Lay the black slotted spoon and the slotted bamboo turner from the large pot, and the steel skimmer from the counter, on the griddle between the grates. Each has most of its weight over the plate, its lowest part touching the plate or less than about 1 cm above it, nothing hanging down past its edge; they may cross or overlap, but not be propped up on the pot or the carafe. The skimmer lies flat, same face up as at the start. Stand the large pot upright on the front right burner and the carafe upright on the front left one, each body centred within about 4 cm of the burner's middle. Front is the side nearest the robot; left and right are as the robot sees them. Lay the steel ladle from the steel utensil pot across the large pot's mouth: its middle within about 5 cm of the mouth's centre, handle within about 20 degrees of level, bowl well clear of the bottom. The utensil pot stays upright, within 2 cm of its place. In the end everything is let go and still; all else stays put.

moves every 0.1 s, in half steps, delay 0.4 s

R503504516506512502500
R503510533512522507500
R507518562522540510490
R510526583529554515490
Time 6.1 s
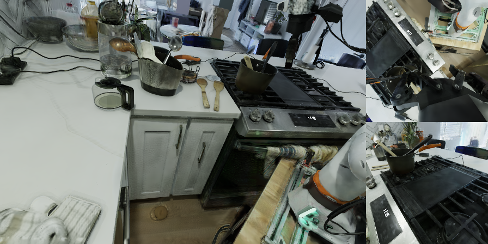C539 R611550411530595498448515416084e660489315

R514530597532562516485
R514532601534566517494
R514532601537568516488
R514530601537570516494
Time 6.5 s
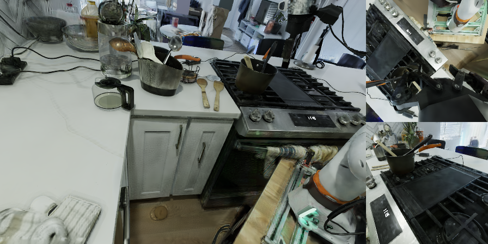C539 R611551417526597502436519426074e659488315

R516530602537570516488
R518530602538570514492
R517528604538570514488
R517530604539568514494
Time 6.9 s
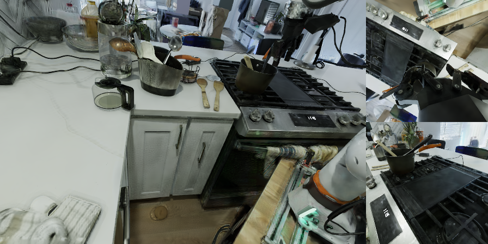C539 R613556431519597511413522455064e656488318

R515528604539568514489
R516528602538568514495
R515526593536564513489
R513524588532560512493
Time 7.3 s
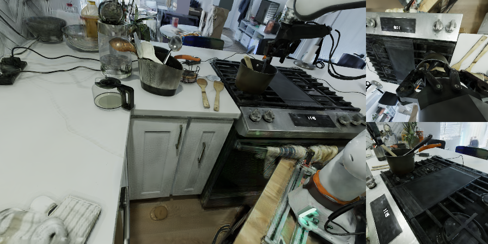C539 R614560446517596523402519492049e652487321

R511520574528550510492
R510514567523542508500
R508506554519532507500
R507500545516524504500
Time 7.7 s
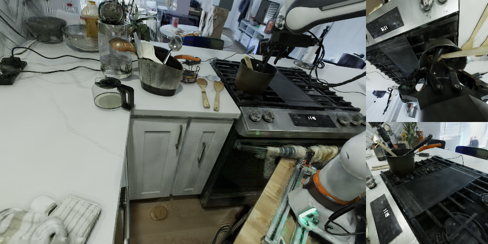C539 R617565461519592535405508530038e648486327

R506496536512518502500
R504494529508512501500
R504492525506508500500
R503492520505504498500
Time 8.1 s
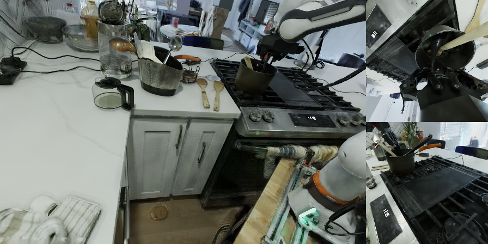C539 R617568466521590538411502545036e645486331

R504492518505504498500
R503492516
R503492516
R503492514
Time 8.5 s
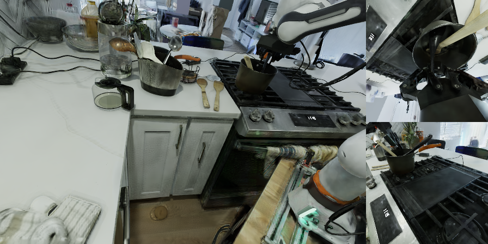C539 R618568468522589539413500549036e645486333

R502494513
R501496509
R501498504
hold
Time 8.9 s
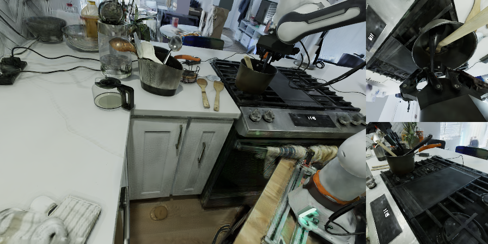C539 R618567469523589540413500550036e644486333

hold
hold
hold
R511518504500492500500
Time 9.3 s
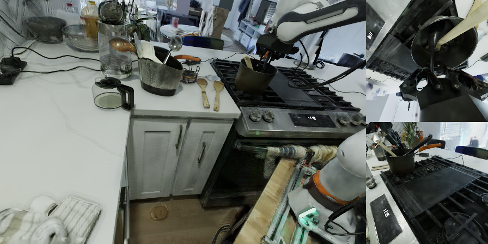C539 R618567470523588541413500550036e644486334

R522536510500484500500
R526552516498484499500
R528562517498486499500
R523554513498490499500
R516546510498492499500
R509532503498494499500
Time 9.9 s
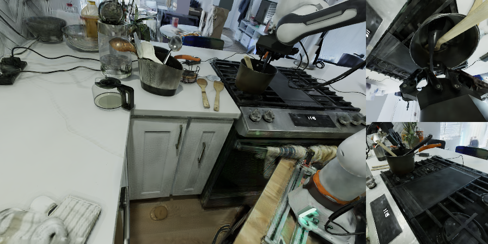C539 R619569472522588542412499547036e644487335

R508524501
R508516496
R506512494
R506508494
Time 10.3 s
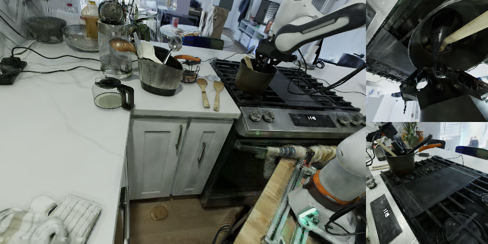C539 R622577476521588542411500545036e643487339

R506504494
R507504492498496499464
R507504492498496499464
R507504492498496499466
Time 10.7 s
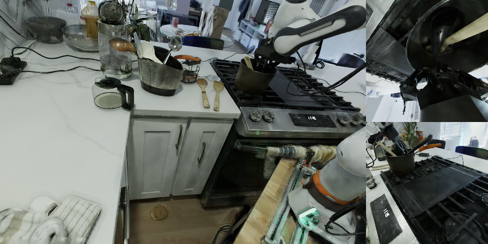C539 R622578476521588542411500545036e642487340

R507504492498496499475
R505504491497496501484
R503504492499498502488
R501504492499500502488
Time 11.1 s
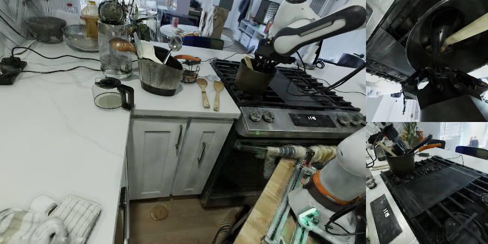C539 R622578476521588542410500544014e642487340

R502502490499500502488
R500502489
R501502492
R501502492
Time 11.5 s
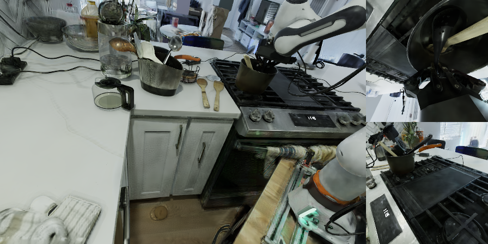C539 R622578476521588543410500543012e643487340

R498502493
R498502495
R497502497
R497502497
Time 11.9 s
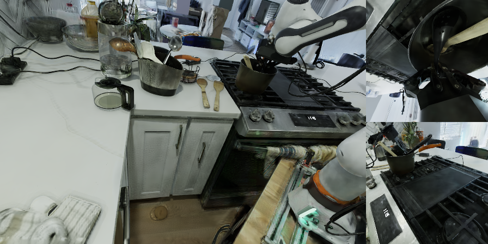C539 R623578476520588543410500543012e643487339

R497502497
R497502497
R497502497
R497502497
R497502497
R497502497
R502478507493498502490
R506452517488496504490
R511420529481494506490
R516392544478492507490
R519370558476486508490
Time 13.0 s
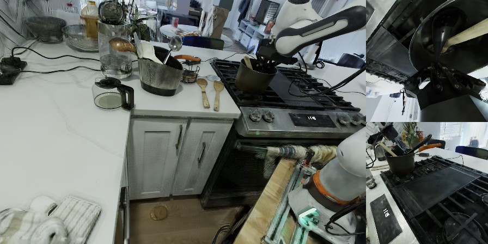C539 R623578475519589541410499543012e643487339

R520364567473482509490
R542382577471478504490
R563404585468474499490
R608448595467472490490
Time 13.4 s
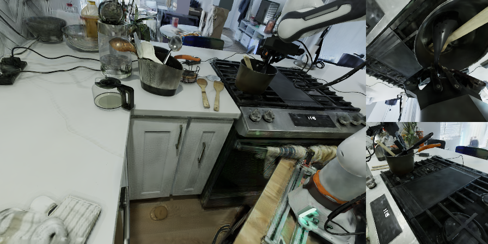C539 R624568475512594531408499539012e643487340

R645484600468470482490
R669514602470470476490
R676528600471470475490
R669542596475472474490
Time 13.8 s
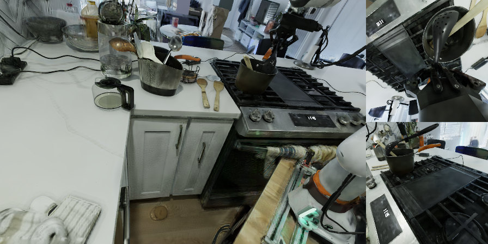C539 R633553480505599514403501524012e642490351

R661552590478474473490
R645568582481478472490
R637578573483482470490
R623590566488486470490
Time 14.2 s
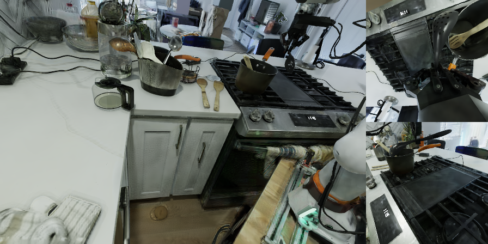C539 R655558487512599502401511509012e641496365

R614596561492488469490
R606600560496490471490
R602602559498490470490
R595596556500490472490
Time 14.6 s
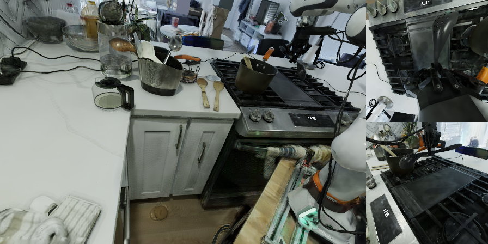C539 R672572494520598493402520496012e642504379

R588590551501492473490
R569570544504494478490
R555554537504496482490
R540532531505496487490
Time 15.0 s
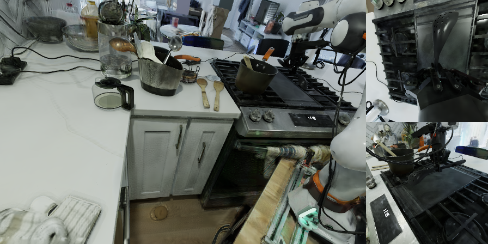C539 R684592498530595489405529489012e643512387

R535518528507498488490
R531510526508498490490
R531508526508498490490
R530506524508498490490
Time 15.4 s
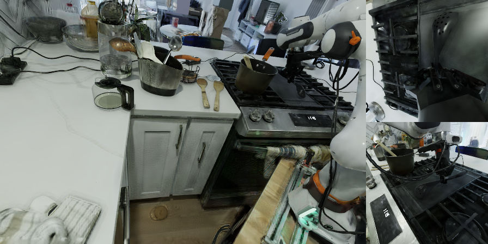C539 R688601500534593488406532488012e643516391

R530506524506498489490
R530506522506498489490
R529506521506498489490
R529506521506498489490
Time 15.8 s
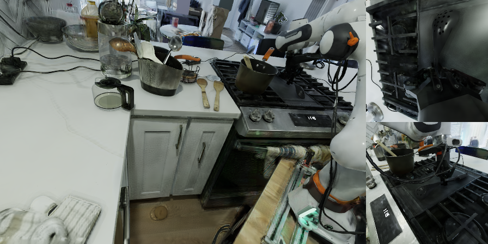C539 R688603500534593489406533487012e643517392

R529506521506498489490
R525506518505500491490
R522506516505502493490
R517506512504502495490
R511506510
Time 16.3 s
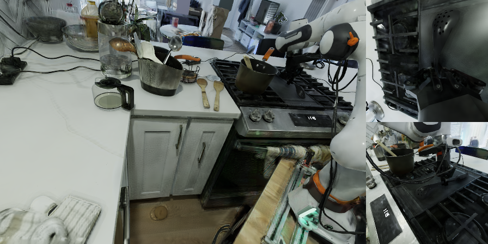C539 R689603501536593490407535486012e643517392

R507506509
R504506508
R502506507
R500506506
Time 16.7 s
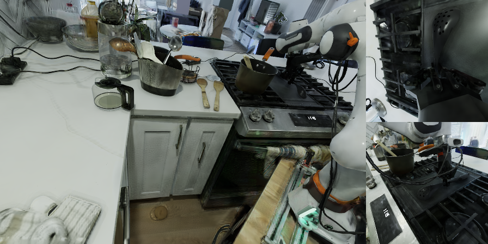C539 R691603502538592492408537486012e643517392

R500506506
R501506504500502500520
R501506504500502500520
R501506504500502500520
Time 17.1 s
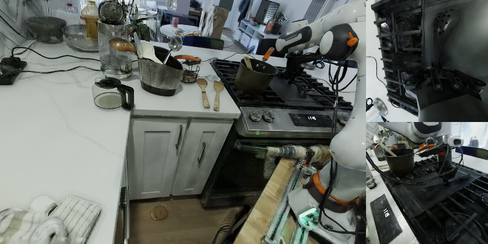C539 R691603502538592492408537487012e643517392

R500500506500502500512
R494502504
R490504505
R490504505
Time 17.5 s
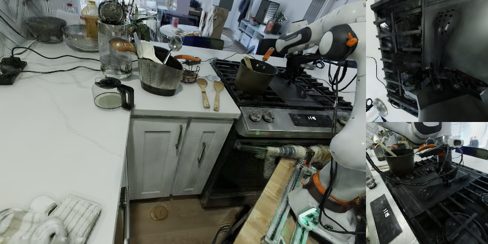C539 R693603502539592492408538487030e643518392

R490504503
R490504503
R490504503
R491504501
R491504501
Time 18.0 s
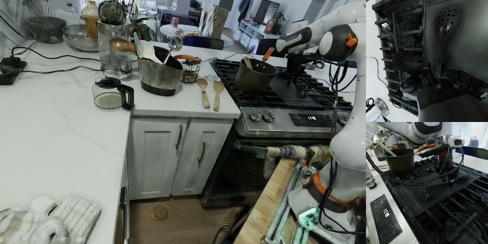C539 R693603503539592492408538488032e643518392

R478474503
R464444504
R435402487497516509500
R414364469492530516500
R392344446489544524500
R382336432490552528500
R372346419489554530500
R365360415488556532500
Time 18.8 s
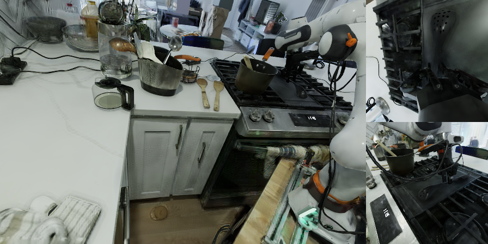C539 R687596503537592489407536493032e643518392

R354382409486554531500
R347398406487552529500
R339418403488548528506
R333428397489544526506
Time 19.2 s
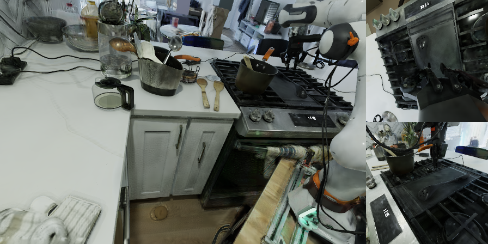C539 R670576493519595477404524517032e642516391

R328440388487542525508
R327448379487542525505
R328454371487540525505
R329456367489540526500
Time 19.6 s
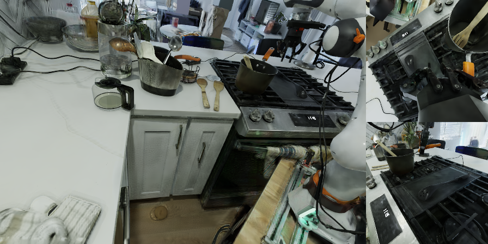C539 R648566484500596470410513541035e640512387

R340462373490538526505
R348464379491538524500
R374470390492532523500
R393472402495528519500
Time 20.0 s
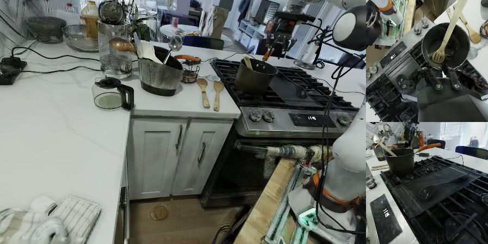C539 R623561472485593467419507558043e637504378

R421476420496522516500
R440478431497518514500
R459480444498512512500
R468480452498508510500
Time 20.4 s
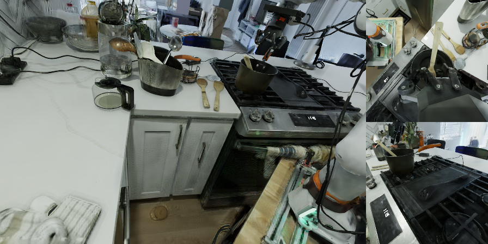C539 R602558461471590467429503570046e636497367

R480482463498506510500
R484482469501504509500
R489482472502502507500
R491480473502502507500
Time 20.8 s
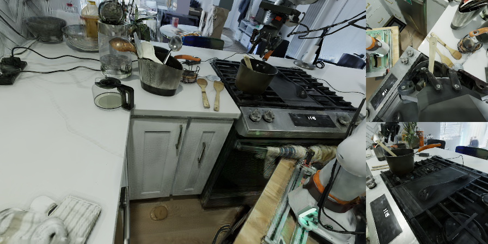C539 R595558456467589468434502575046e637494361

R491480473500502506500
R491478473500502506500
R492480476
R495486483
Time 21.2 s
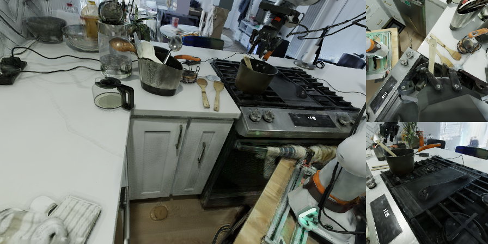C539 R595558455465588468435502576046e637493359

R499494491
hold
R501506503
R500506506
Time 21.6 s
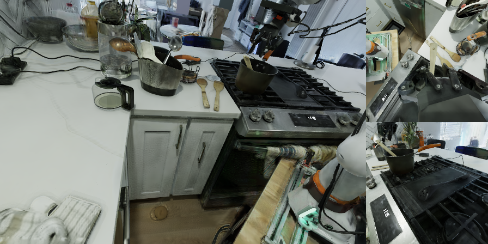C539 R593555452463587468435500576046e638492357

R500502506
R500500506
R500500506
R500500506
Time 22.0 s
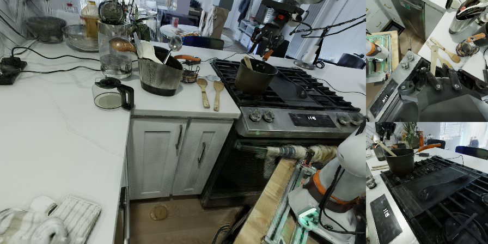C539 R593555451463587469436500577046e638491355

R500500506
R500500506
R500500506
R500500506
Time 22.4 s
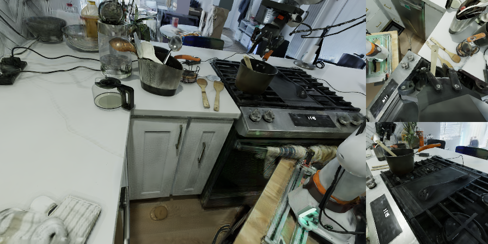C539 R594556451463587469436500577046e638491355

R500498506
R501498504
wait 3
R501500496
R501500496
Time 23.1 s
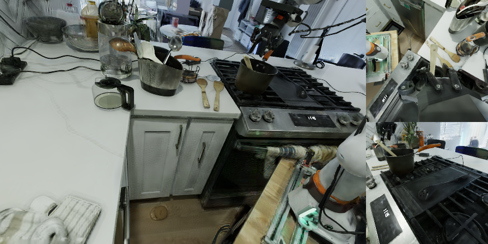C539 R593556452463587469436500577046e638492356

R494520487500496500500
R486540480
R482554474
R478564473
R482558474
R485548476
R490534479
